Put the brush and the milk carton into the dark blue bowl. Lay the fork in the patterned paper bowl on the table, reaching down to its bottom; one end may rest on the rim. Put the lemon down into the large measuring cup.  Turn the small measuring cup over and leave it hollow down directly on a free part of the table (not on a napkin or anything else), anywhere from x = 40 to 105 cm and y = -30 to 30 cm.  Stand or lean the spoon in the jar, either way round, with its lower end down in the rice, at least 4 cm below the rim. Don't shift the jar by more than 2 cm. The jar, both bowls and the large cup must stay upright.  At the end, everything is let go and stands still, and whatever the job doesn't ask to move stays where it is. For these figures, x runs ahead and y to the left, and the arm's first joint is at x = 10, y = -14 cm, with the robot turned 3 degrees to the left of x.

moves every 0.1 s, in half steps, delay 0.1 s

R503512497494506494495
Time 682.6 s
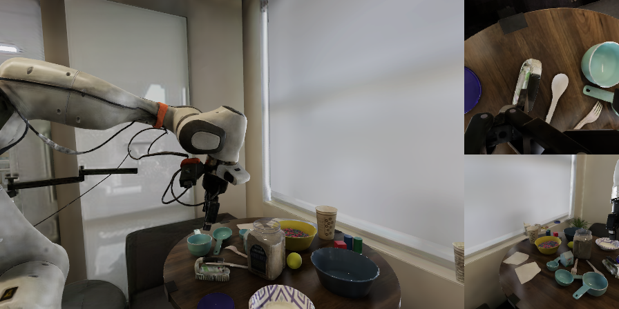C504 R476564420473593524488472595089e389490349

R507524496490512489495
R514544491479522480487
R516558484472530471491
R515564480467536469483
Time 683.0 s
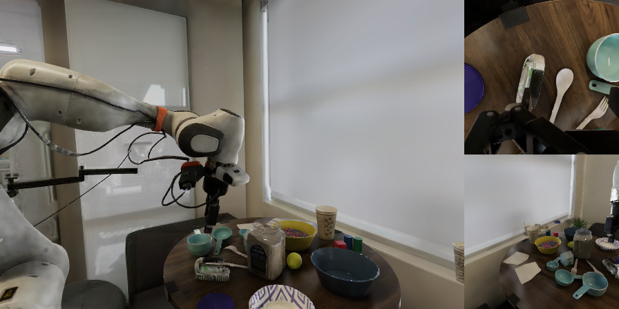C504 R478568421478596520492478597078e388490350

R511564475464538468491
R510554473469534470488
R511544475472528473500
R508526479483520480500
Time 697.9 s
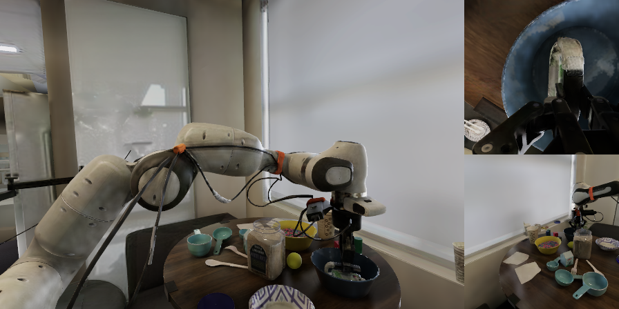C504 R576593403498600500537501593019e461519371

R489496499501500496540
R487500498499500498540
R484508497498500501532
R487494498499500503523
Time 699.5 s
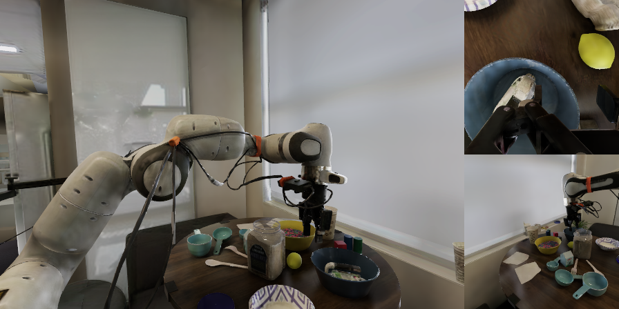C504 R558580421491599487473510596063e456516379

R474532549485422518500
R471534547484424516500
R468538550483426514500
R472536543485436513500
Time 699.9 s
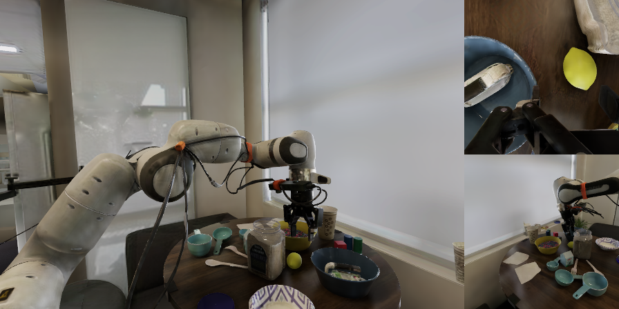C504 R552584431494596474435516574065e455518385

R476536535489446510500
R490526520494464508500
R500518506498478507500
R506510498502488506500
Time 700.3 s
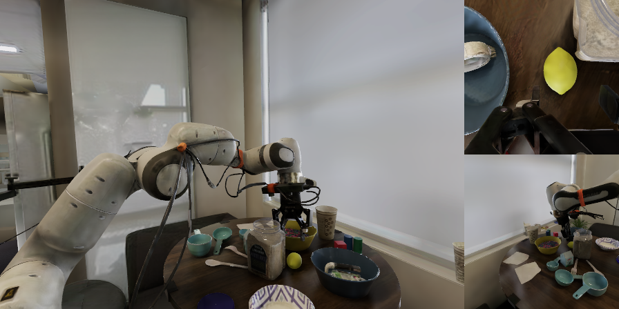C504 R548588435497595467421518559065e453518388

R509504495501492504500
R510504497503494503500
R508504498503496503500
R506504498
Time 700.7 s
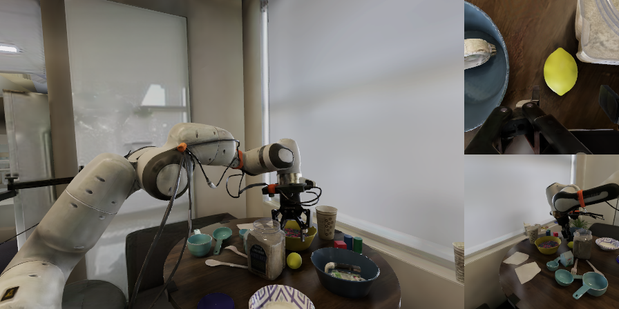C504 R548588435498594467420518557065e453518388

R504504501
R503504503
R502504506
R502504506
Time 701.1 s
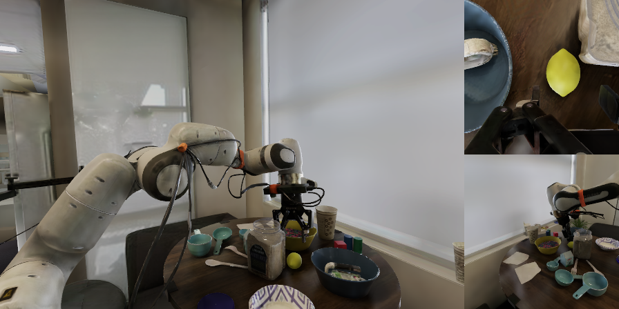C504 R549588434497595468419516556065e453518388

R502504506
R503504503
R503504503
R503502503
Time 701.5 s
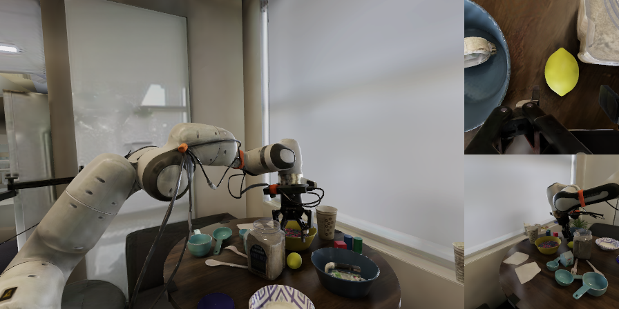C504 R548588435497595468419516556065e454518388

hold
R503498501
hold
hold
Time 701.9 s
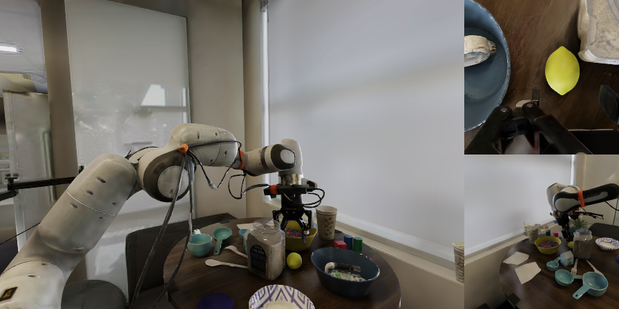C504 R549589435497595468419516556065e454519388

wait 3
R496516493500506500500
R494530487500512500500
R494546483500512500500
R493558479502508499500
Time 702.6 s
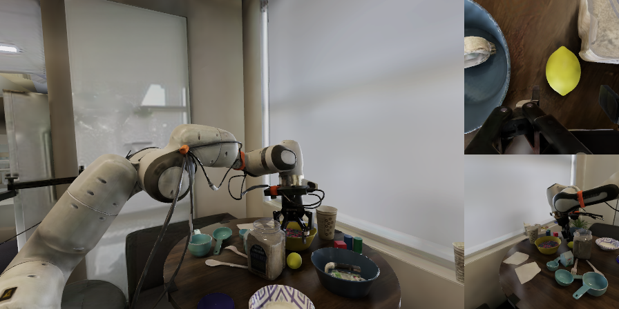C504 R549591434496595468420516558065e454519387

R491558478502506499500
R489554478
R485546480
R485538480
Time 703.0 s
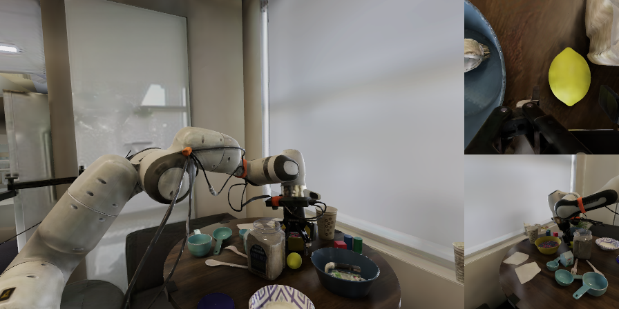C504 R550599432496595468421516559065e455519387

R484522484
R485510486
R486500490
R486496490
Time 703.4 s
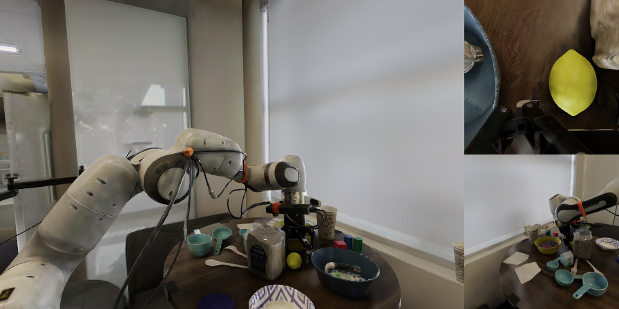C504 R550603431495595468421516559065e455519386

R486494490501504497460
R484494490501504497460
R484496490500502500460
R483498493500502500460
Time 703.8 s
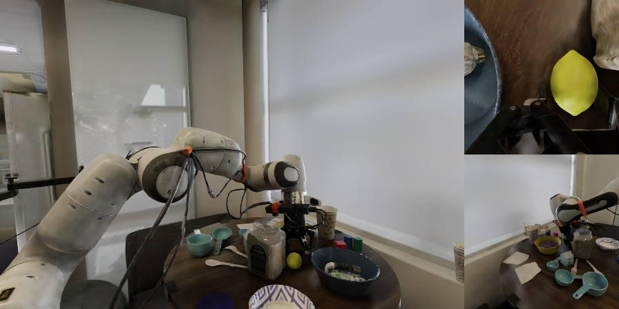C504 R550603431496595469422517560049e455518385

R488502496500500500460
R493504498500500500460
R496504501500500500460
hold
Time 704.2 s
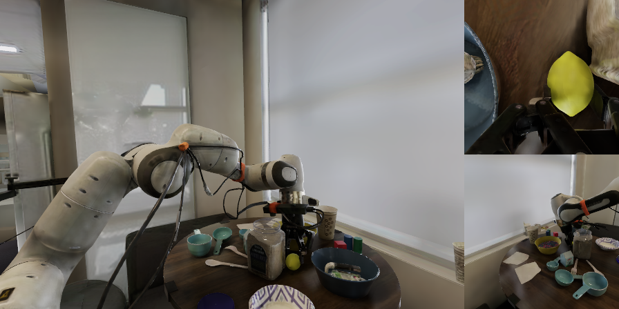C504 R548602430496595469422517560045e453516385

R503502503
R503502503
R503502503
R503502503
R503502503
R503502503
R503502503
R503502503
R510484511
R518468522
R526448529
R529438531
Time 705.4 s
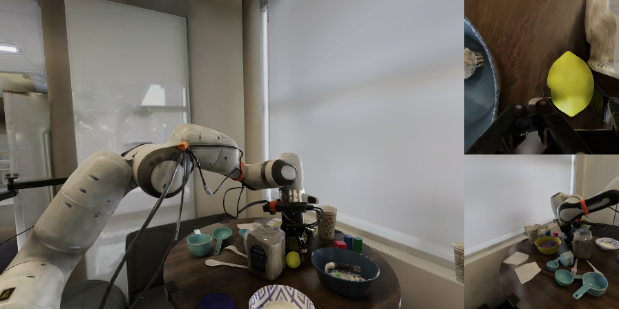C504 R549600431498595470422517560045e453516385

R528434535
R528434535497498505490
R519436540498498507490
R512438544500498506490
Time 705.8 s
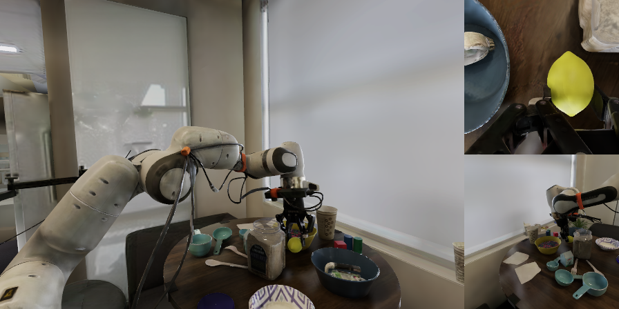C504 R551590437498595470423518561045e455521389

R486438561504496505490
R463436573508496504490
R434430587509496503490
R412424592509498503490
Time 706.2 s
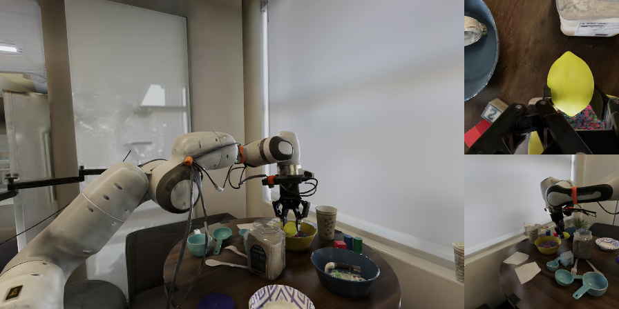C504 R549581448498596472422516560045e456527395

R395424591511500503490
R383424587511500503490
R364434566511500503490
R349444547511502503490
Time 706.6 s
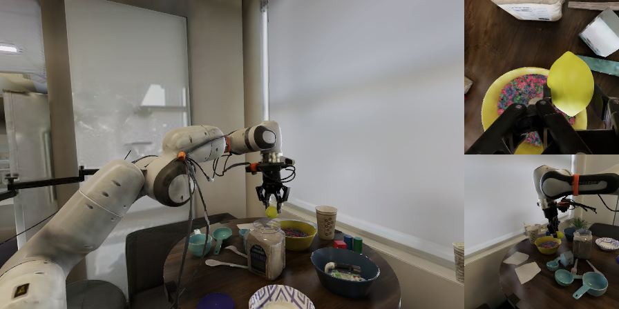C504 R535571465499598480421512560045e450523399

R337468516513502502490
R326486488513500500490
R317514450511500501490
R304550417505500503490
